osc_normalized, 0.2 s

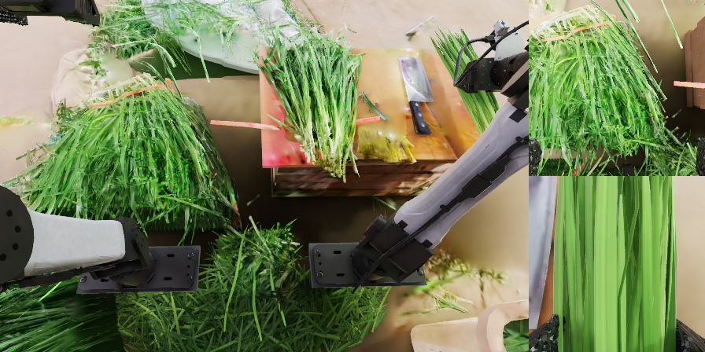R 404 -524 356, 54 -5 -84, -1 -100 5, 62. L 271 251 612, 47 -1 -88, -2 -100 0, 94. Camera -83 -3 859, 44 -3 -90, -2 -100 2

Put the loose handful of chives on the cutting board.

[0.001, -0.002, -0.036, -0.005, 0.003, 0.001, -0.21, 0.000, 0.000, 0.000, 0.000, 0.000, 0.000, -1.00]
